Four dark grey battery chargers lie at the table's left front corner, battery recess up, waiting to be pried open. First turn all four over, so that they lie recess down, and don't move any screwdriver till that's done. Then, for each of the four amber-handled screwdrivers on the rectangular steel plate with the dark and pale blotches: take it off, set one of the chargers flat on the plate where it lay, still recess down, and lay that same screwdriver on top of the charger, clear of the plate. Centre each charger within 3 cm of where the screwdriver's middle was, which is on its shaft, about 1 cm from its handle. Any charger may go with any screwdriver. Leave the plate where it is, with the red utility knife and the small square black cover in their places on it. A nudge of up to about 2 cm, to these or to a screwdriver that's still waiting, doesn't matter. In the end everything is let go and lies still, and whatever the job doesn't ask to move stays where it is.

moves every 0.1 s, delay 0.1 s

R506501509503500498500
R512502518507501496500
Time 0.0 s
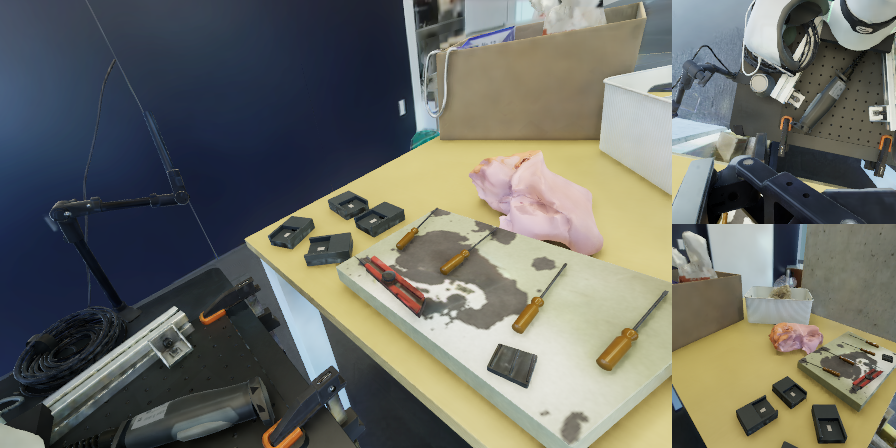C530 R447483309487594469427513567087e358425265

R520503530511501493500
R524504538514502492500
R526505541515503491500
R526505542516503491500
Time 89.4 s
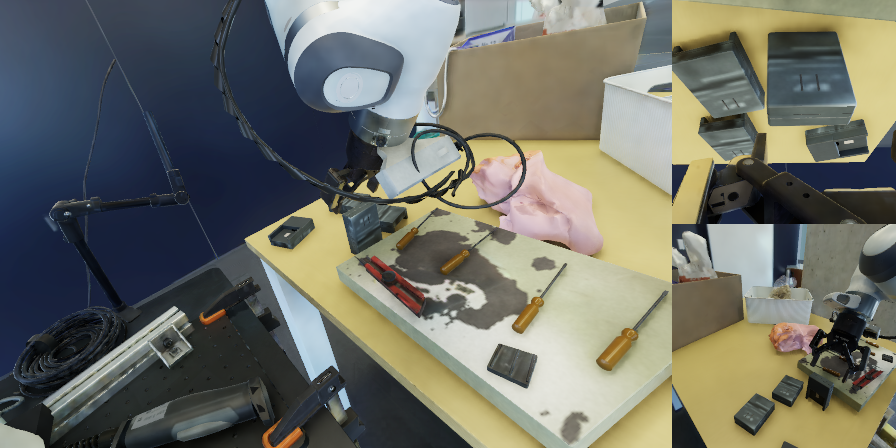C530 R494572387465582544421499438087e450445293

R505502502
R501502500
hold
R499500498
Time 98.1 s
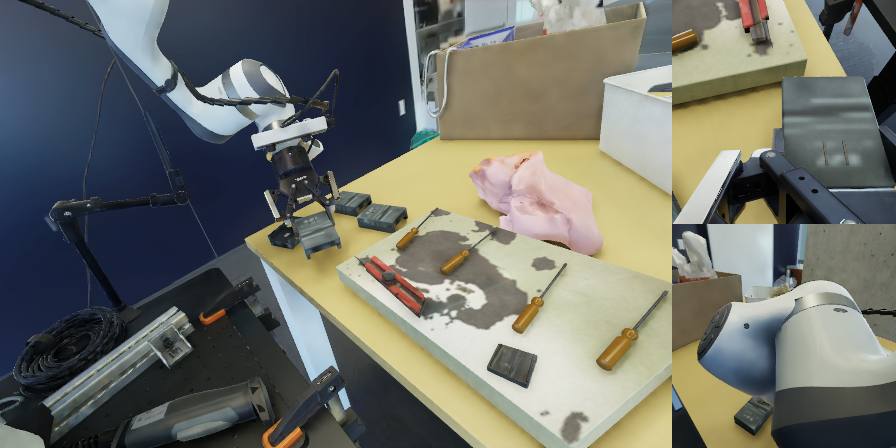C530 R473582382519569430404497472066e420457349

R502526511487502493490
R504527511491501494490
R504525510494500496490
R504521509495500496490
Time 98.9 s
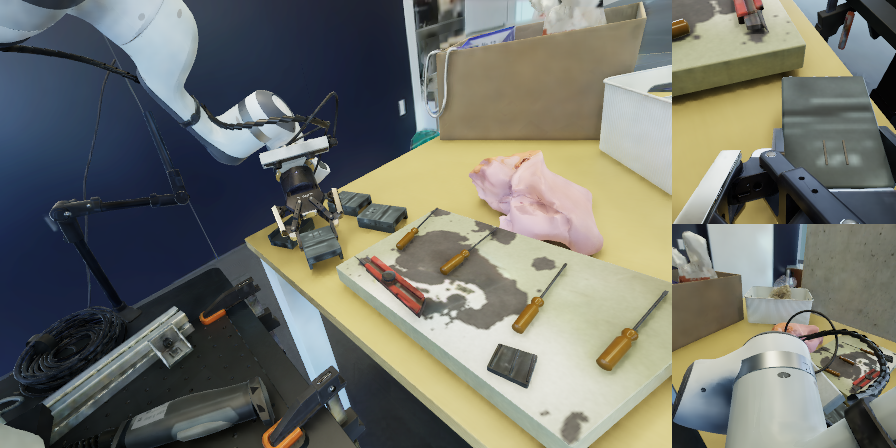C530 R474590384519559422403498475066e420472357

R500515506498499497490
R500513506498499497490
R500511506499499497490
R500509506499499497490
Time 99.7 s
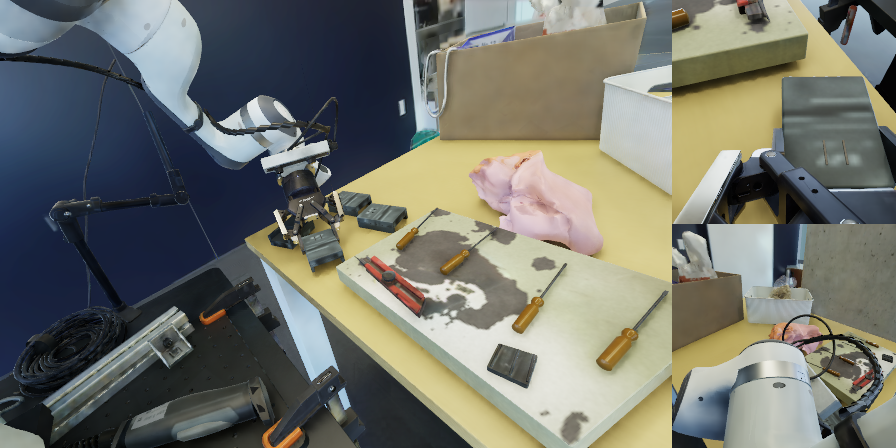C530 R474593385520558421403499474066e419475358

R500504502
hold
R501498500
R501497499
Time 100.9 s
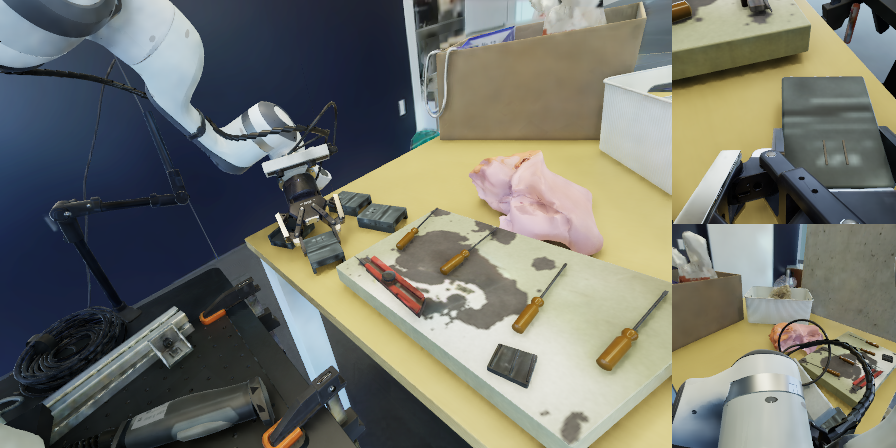C530 R474594385521557420403500474066e419478359

R498498499501499501521
R498498499501499501521
R499497500501499500514
R499487501501500500505
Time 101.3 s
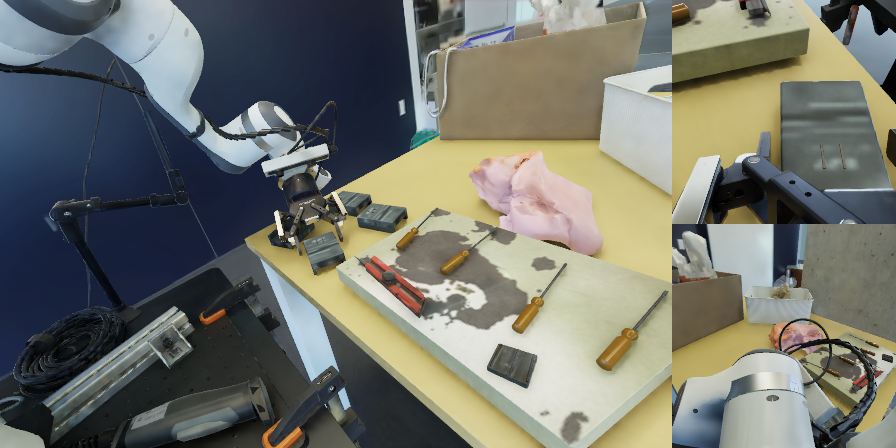C530 R474594385521557420403500474087e419476359

R499477502
R493473510503508501500
R487472516505515501500
R481481524508522502500
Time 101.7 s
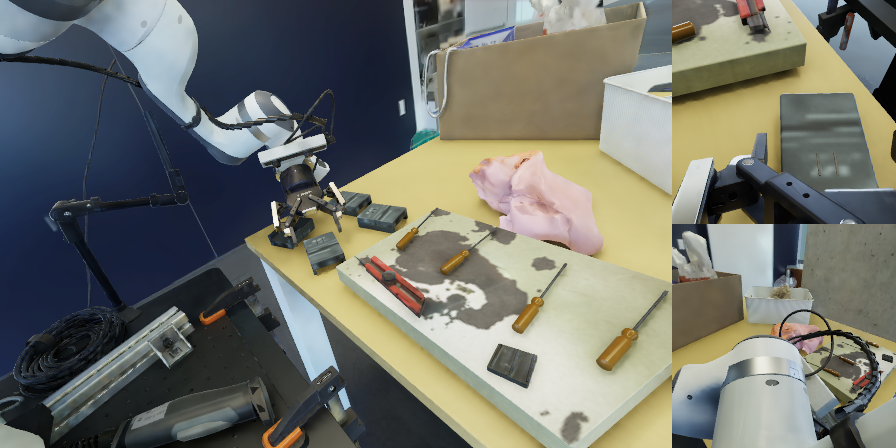C530 R472587386518558421402500478087e419473358

R480492530509526501500
R479501533509528500500
R479507534509529499500
R479512535508529499500
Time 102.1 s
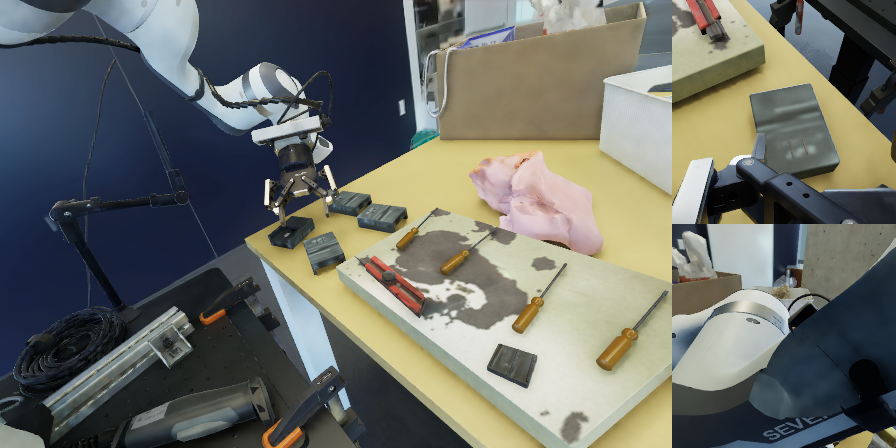C530 R466581394497566425400500503087e422473356

R479514536508529498500
R480514536508528498500
R481513534507526498500
R485511528505521498500
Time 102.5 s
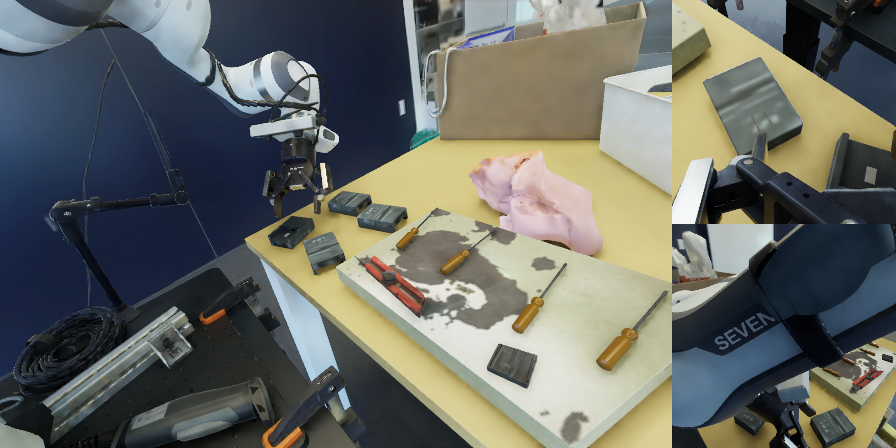C530 R461582401481572433404500527087e425476356

R487512525504518498500
R489513523504516498500
R490514521503514498500
R492515520504512498500
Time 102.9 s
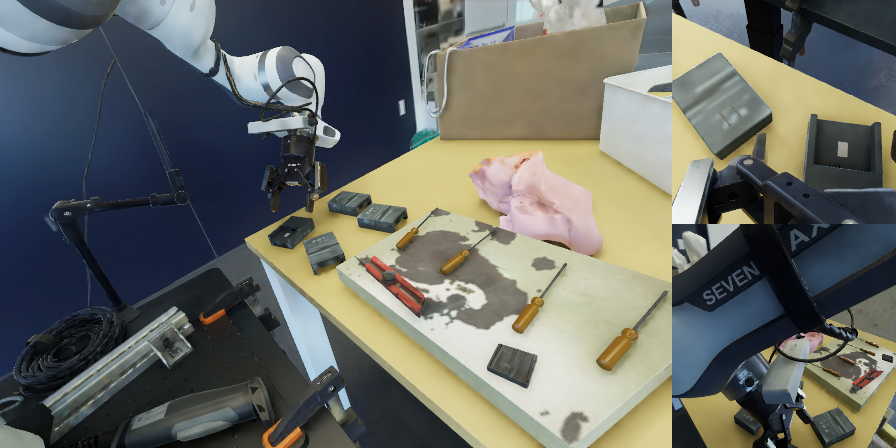C530 R457582407471575440410500544087e426476355

R495515517503509498500
R496518515503508498500
R497519514503508498500
R497521514503508498500
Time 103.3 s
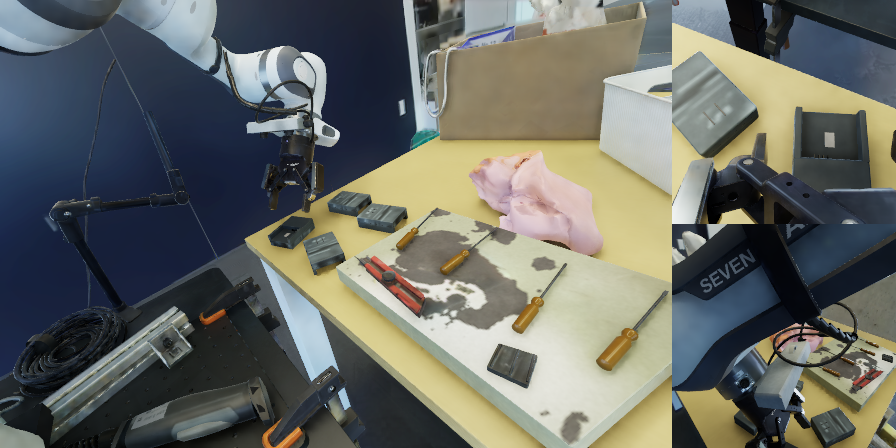C530 R455583409468576444413500549087e427476355

R497521512502507499500
R497519510502505499500
R498517509502504499500
R499515509502504499500
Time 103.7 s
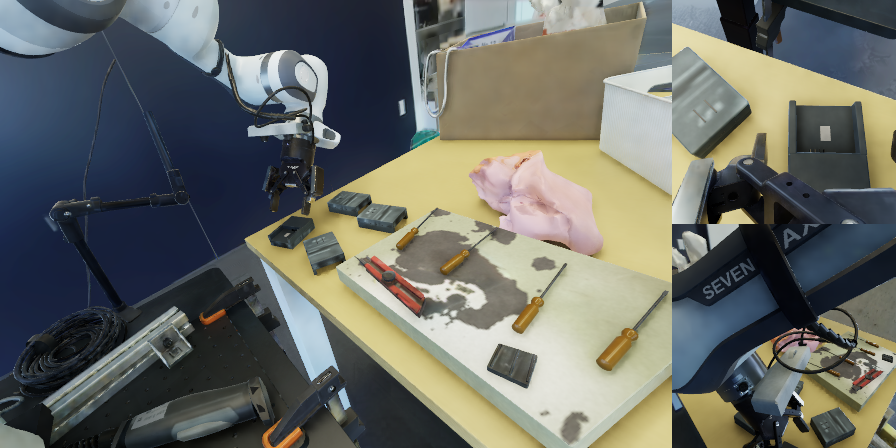C530 R455585410467577445414500552087e427477355

R499513509501503499500
R499513508501503499500
R499513508501503499500
R500512508
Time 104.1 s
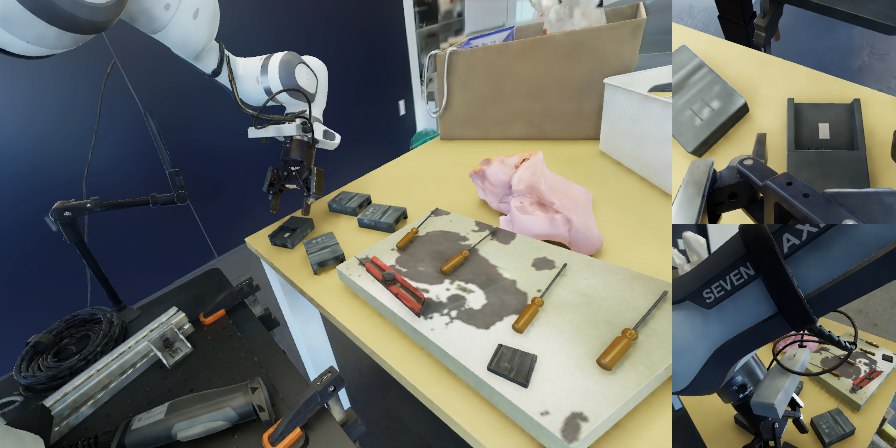C530 R454586411466577446415500553087e427478355

R500508506
R501504504
R501501503
R501499501
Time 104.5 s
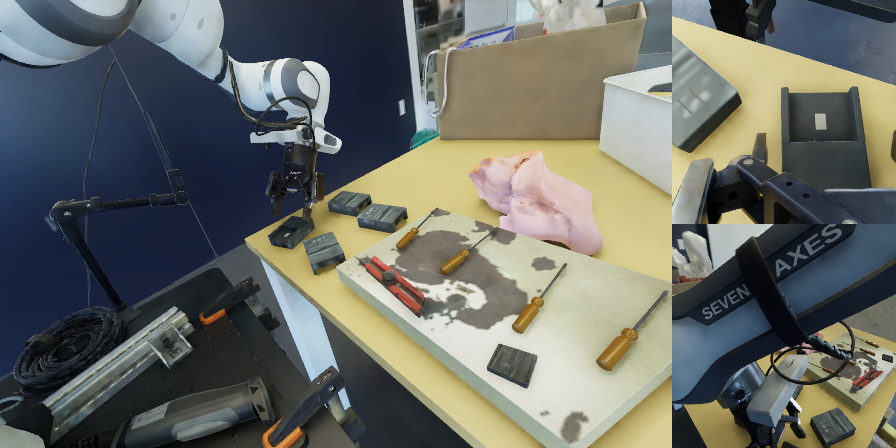C530 R454589412466578447416500554087e427480356

R500498500
R500498499
R499498498
R499498498
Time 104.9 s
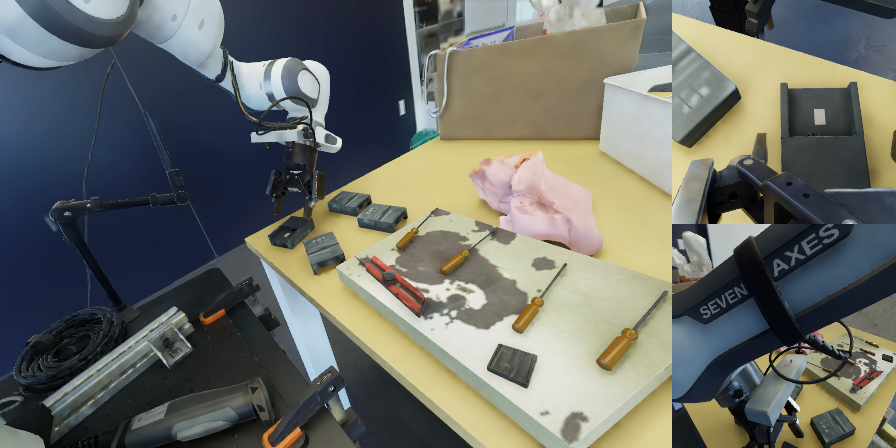C530 R455589413466578447416500554087e427481356

R499498498
R499498498
R499498497
R499498497
R500498497
R500498497
R500504496
R500509496
R500512496
R501514497
R501515499
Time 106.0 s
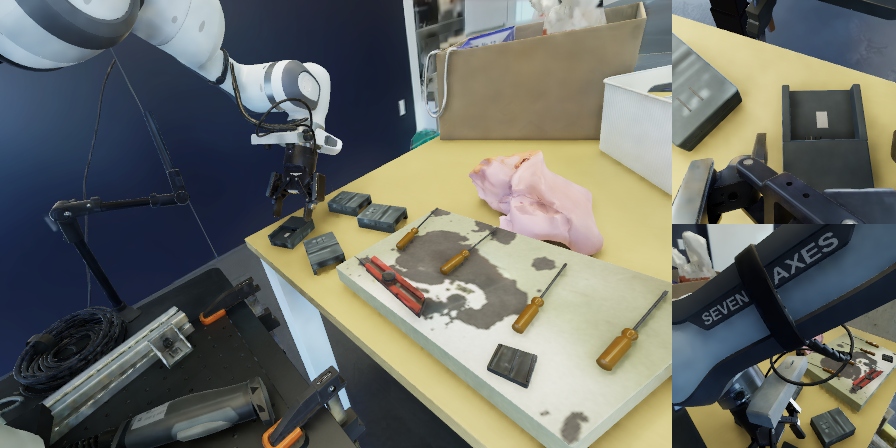C530 R454590412466577446416501554087e427481356

R502515501
R502514503
R503514504
R504514505
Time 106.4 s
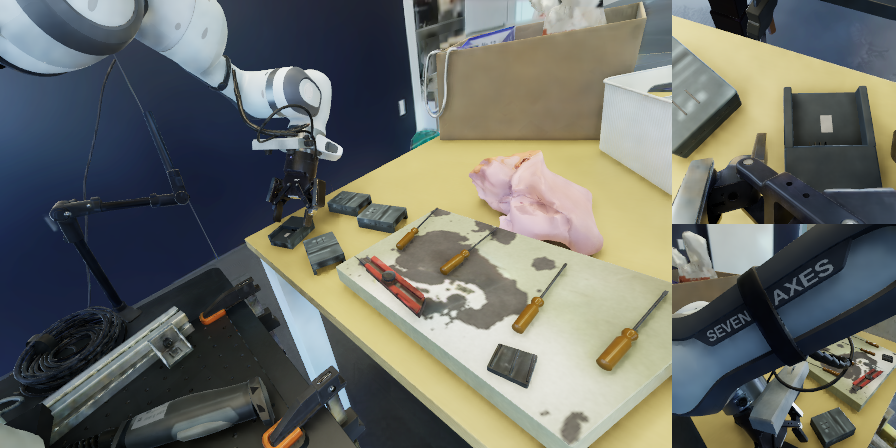C530 R454592410465576445416501554087e428482356

R504512506
R504510507
R505509507
R505508507
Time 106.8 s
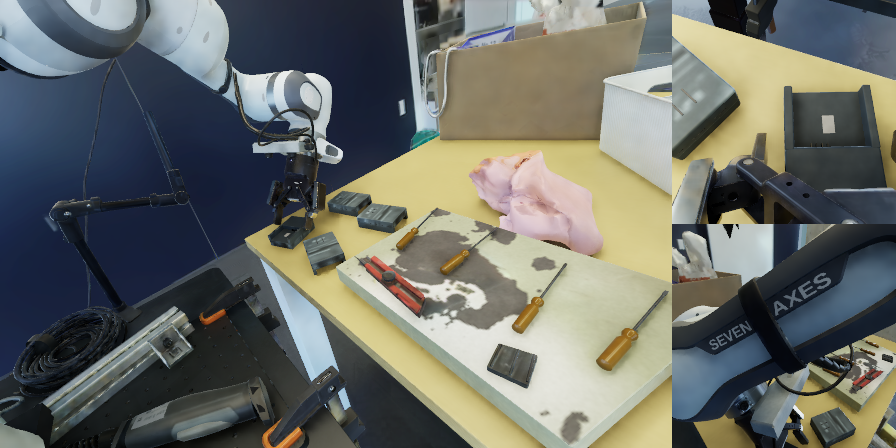C530 R454594410465576445416501554087e428483356

R505507507
R505508507
R504507506
R503505504
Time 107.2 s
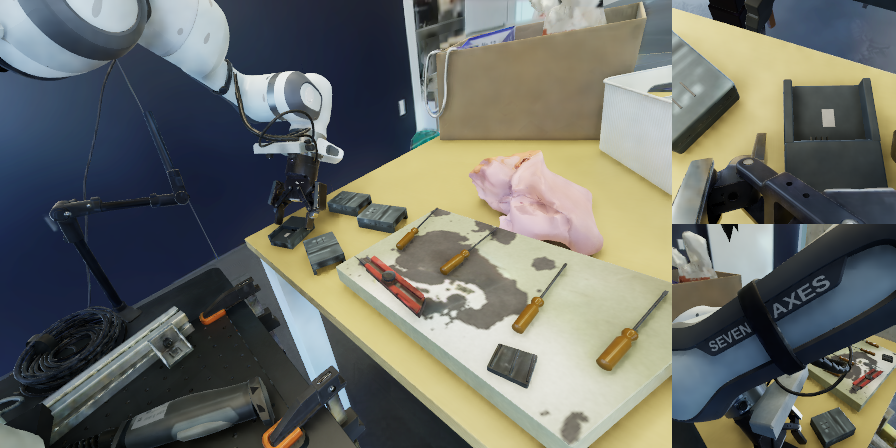C530 R454595411466577446416501554087e428484356

R502503502
hold
hold
hold
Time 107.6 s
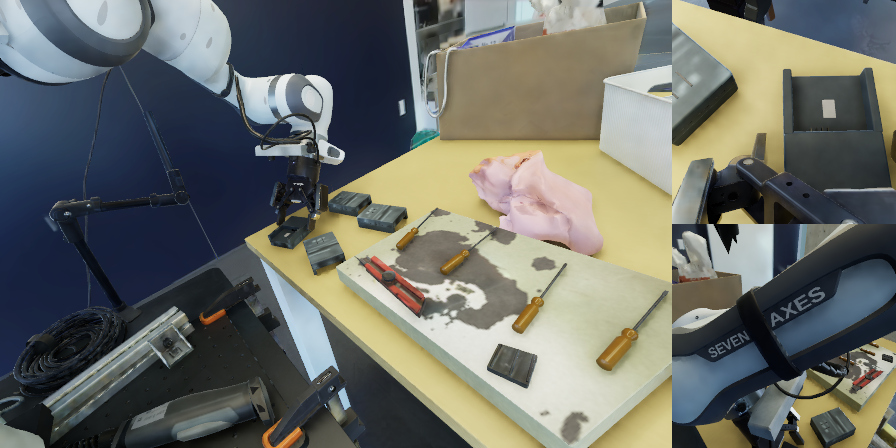C530 R455596412466578447416501554087e428485356

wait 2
R500499498
R500499498
R500499498
R500499498
R500499498
R500499499500501501460
R499500499500501501460
R499499499500501501460
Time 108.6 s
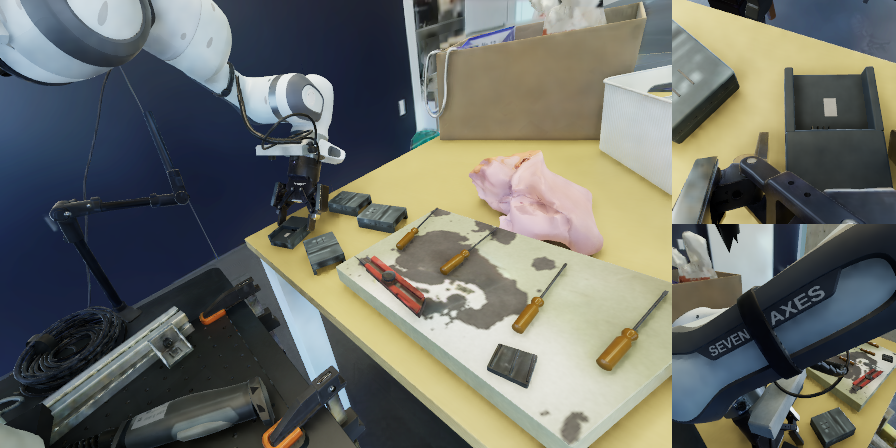C530 R455596412466578447416500554074e428485356

R498499499500500501460
R497498500500500501460
R497498500500500500460
R497487500500500500460
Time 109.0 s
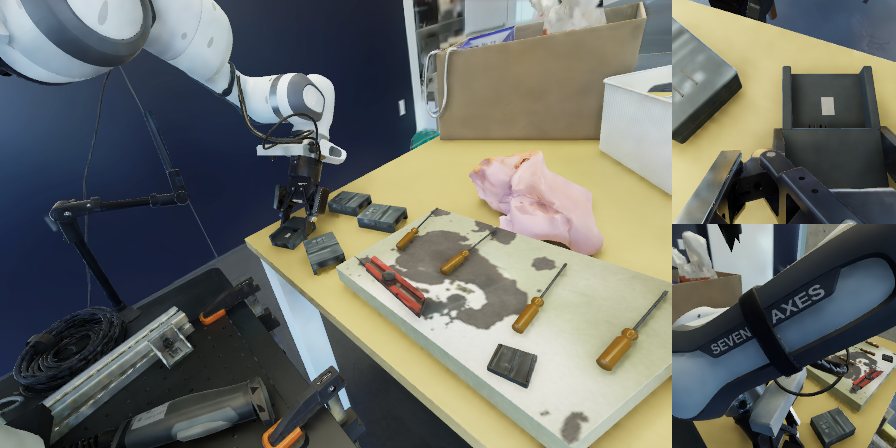C530 R456596412466578447416500554066e428485356

R497475500
R508462492498495501490
R519450483496490501490
R530453474493485501490
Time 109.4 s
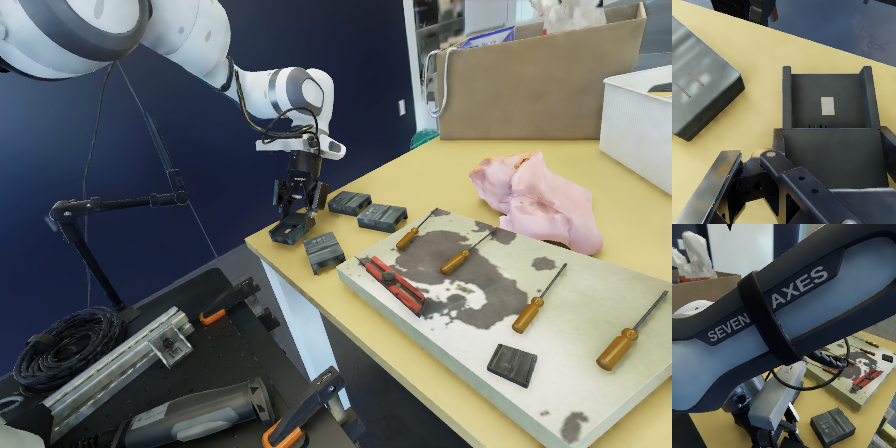C530 R457592412467578447415500552066e428483356

R537462470493482500490
R535473473493483500490
R535480473493482499490
R536482473492481499490
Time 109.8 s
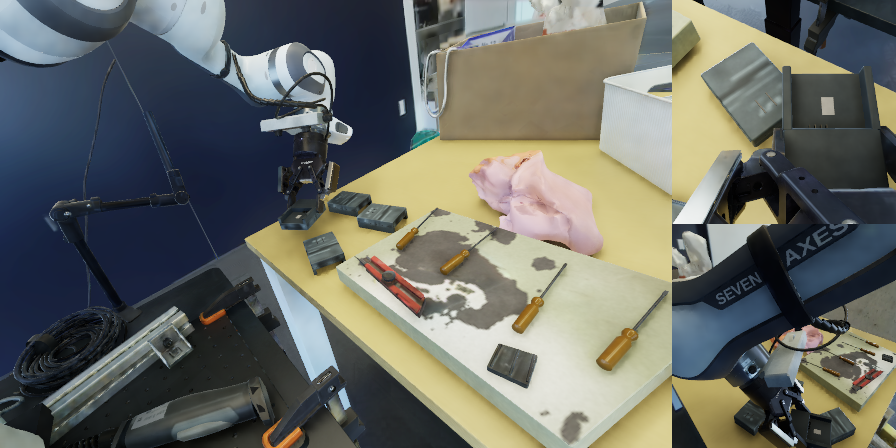C530 R468582403478574437407502535066e429480355

R533483475492483498490
R534481475492482498490
R535480474492481497490
R531480475493483497490
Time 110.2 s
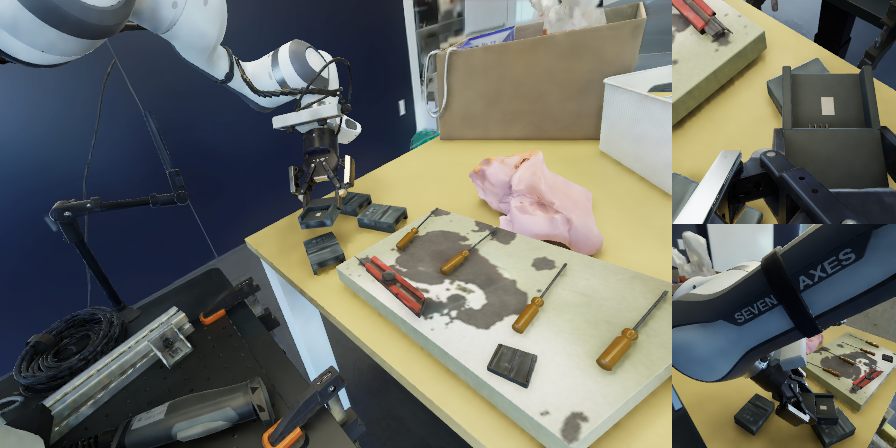C530 R480579396491570430402505518066e429479354

R532479474493482497490
R534479474494481496490
R529481479495483496490
R517485486498504479490
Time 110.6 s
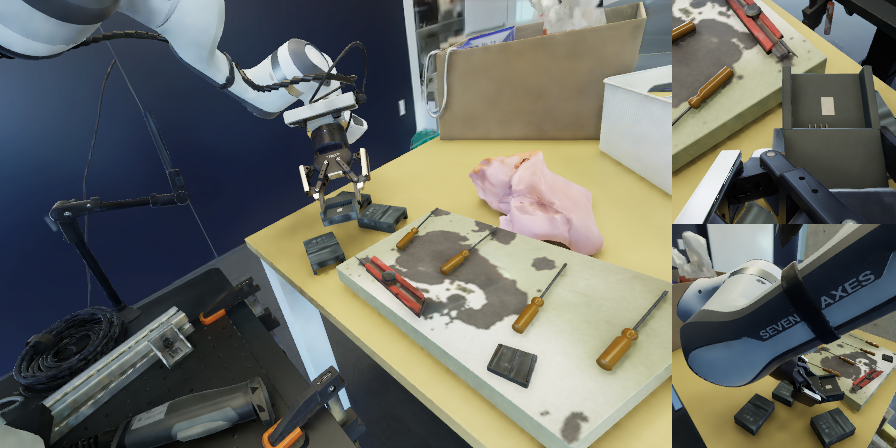C530 R490575389504566425400507501066e428476354

R506488492502525462490
R501490497505539448490
R497493500507546442490
R495494501508550439490
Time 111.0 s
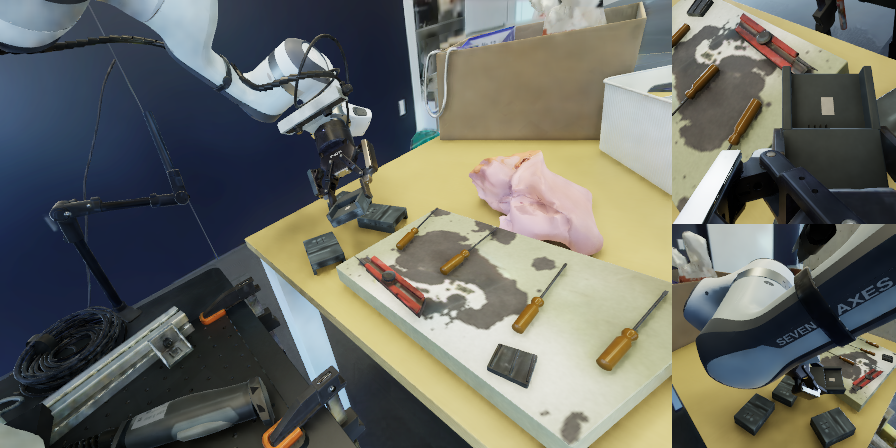C530 R493574387509564424416546529066e425473355

R495494501509551438490
R496495501509552437490
R497495501509552437490
R497495502509552437490
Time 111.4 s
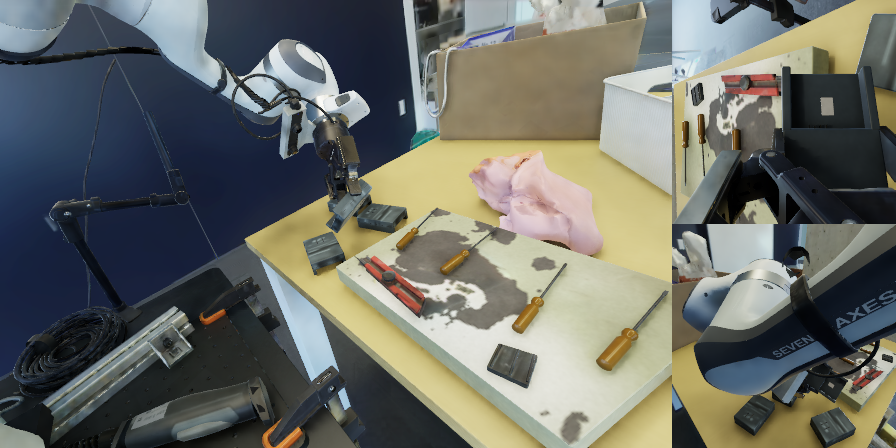C530 R492573387509564424482577562066e421472357

R497497502509552437490
R497498503509552437490
R498500504508551437490
R498502504508551437490
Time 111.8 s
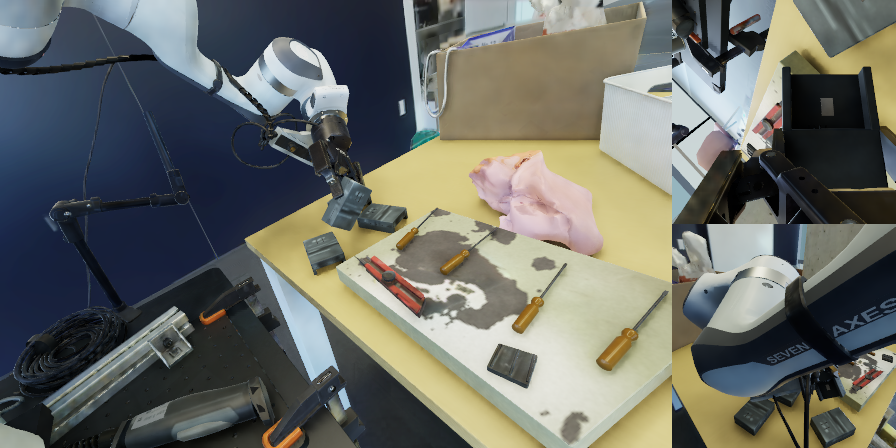C530 R492572386508564424560557555066e416472359

R499503505508551437490
R504512501506535451490
R509520499503520467490
R511524497501509479490
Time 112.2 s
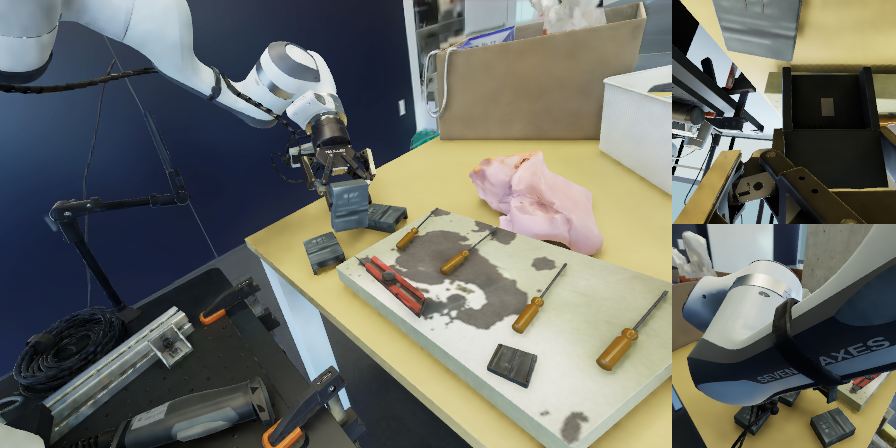C530 R493574386510564424596513524066e412475361

R508520498501504487490
R506517501501502491490
R503514504501501493490
R501512506502500495490
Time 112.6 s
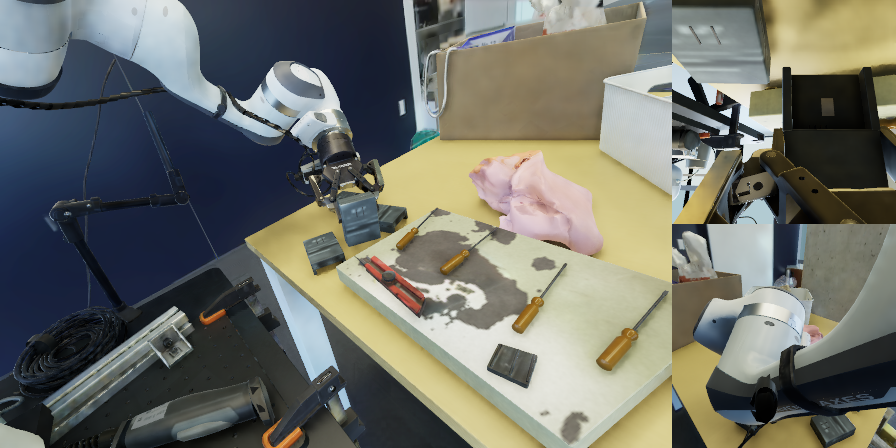C530 R495580383513562423598504521066e412479362

R500511506502500496490
R500511506501500496490
R499511506501500497490
R498511507501500497490
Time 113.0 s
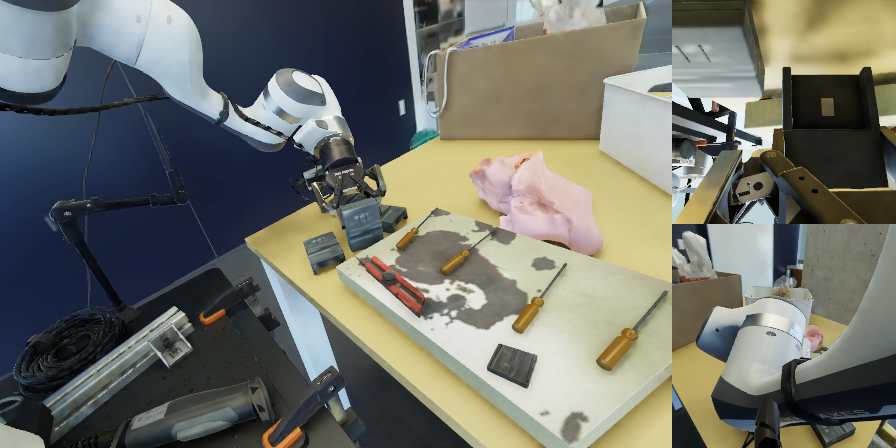C530 R496583383515562423598503521066e412480362

R498511508502500497490
R498508509502500497490
R498506509
R498503509
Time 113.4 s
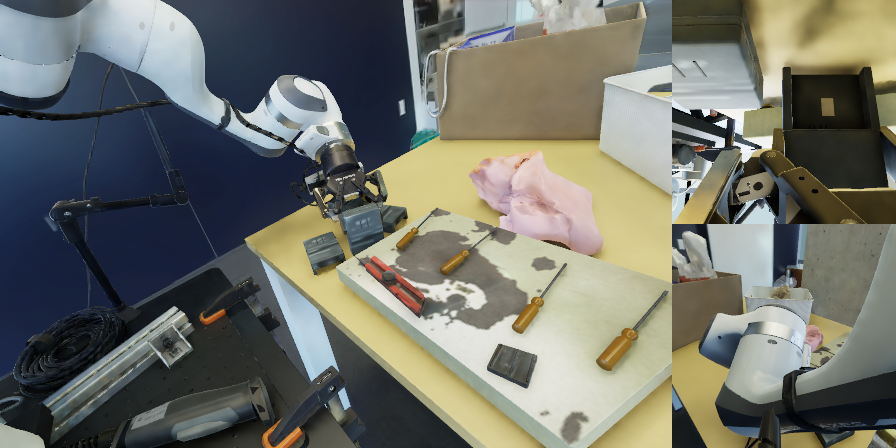C530 R496585382515562423598502521066e412481363

R498502509
R497502509
R497502509
R498502508
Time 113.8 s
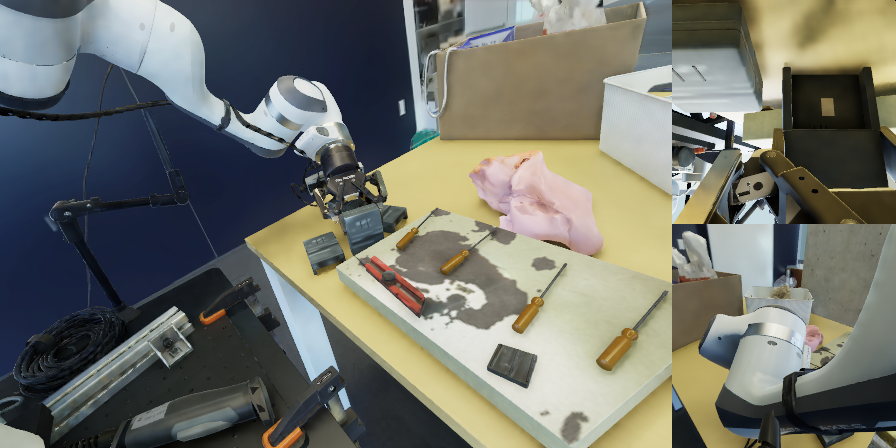C530 R496586383516562423598501521066e412482363

R499501506
R500501503
hold
R502500500
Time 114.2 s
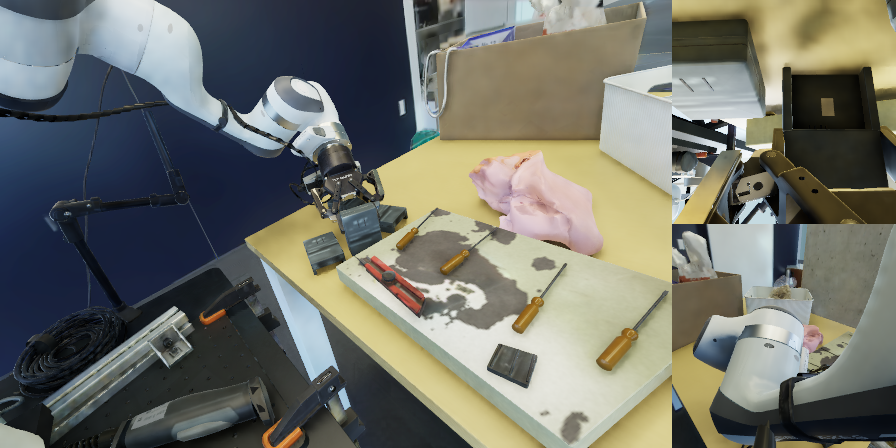C530 R495586385516563424598500521066e411482363

R502500499
hold
hold
hold
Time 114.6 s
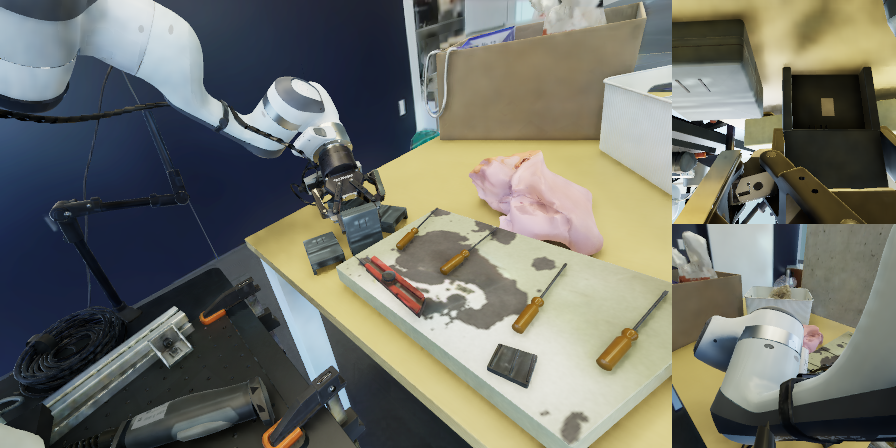C530 R496586384517563424598499521066e411482363

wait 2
R500500500500500501521
R500499500500500501521
R500499500500500501521
R500499500500500501514
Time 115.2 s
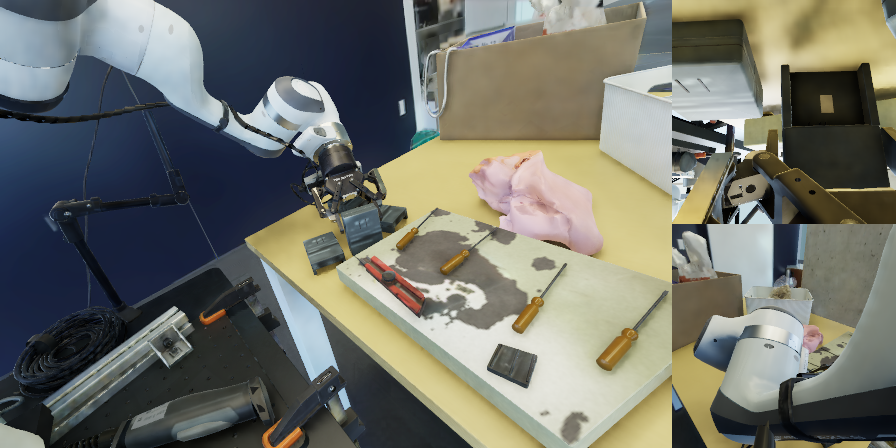C530 R496586385517563424598499521082e411482363

R499499499500500501505
R499498499
R499486499
R499474500
R498457499503500502500
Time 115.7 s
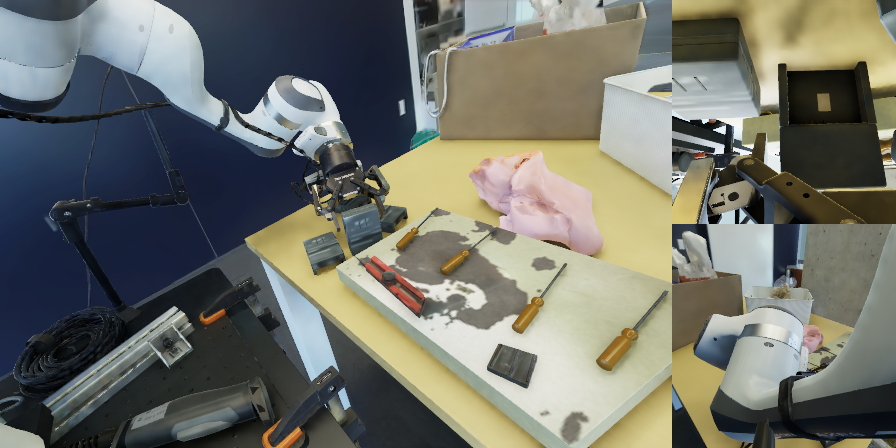C530 R497585385517563424598499521087e411480362

R495443499506500503500
R492449497513500505500
R488462494520500507500
R486479492525499508500
